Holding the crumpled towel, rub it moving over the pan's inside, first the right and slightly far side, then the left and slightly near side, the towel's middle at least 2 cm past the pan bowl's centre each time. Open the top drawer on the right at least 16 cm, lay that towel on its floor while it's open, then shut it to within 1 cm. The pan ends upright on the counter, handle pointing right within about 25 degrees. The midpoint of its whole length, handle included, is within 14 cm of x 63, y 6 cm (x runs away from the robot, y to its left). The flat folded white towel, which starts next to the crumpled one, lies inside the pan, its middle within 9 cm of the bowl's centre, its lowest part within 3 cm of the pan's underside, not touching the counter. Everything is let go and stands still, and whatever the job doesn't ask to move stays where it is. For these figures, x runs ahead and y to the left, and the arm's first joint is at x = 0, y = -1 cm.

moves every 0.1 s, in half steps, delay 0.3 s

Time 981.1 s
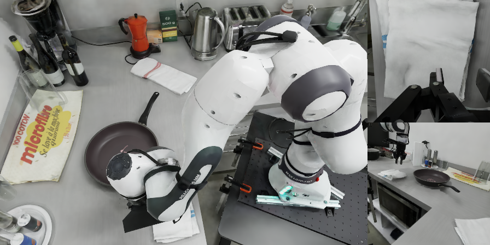C554 R475725317517599502403517481044e548579336

R473552496500494504500
R476546497500494504500
R477540496500494504500
R480540497502494504500
R480540497
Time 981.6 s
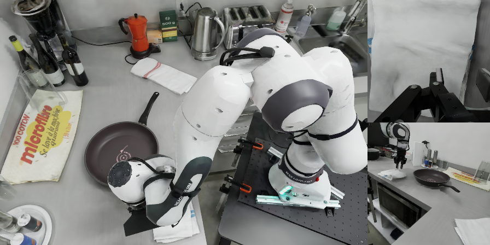C554 R474735317517598502403517480044e542585335

R480540497
R480538497502494504500
R480536497502494504500
R478530498502494504500
R478526498502494504500
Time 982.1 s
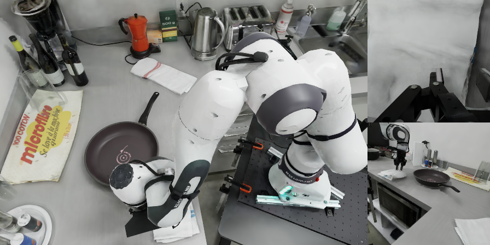C554 R474738317517598502403517480044e540587334

R477522496500494504500
R477522496500494504500
R480522497502494504460
R483520498501496502460
R488516500501496502460
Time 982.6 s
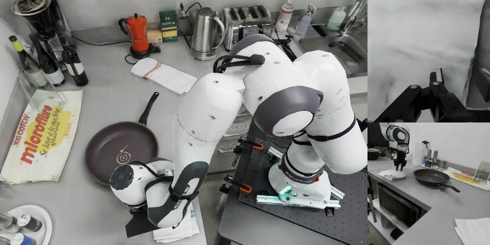C554 R474740317517599502403517480044e539588334

R493508499501498502469
R496502502503498501480
R501498502502500499490
R503498501502500499490
R503496501500502500490
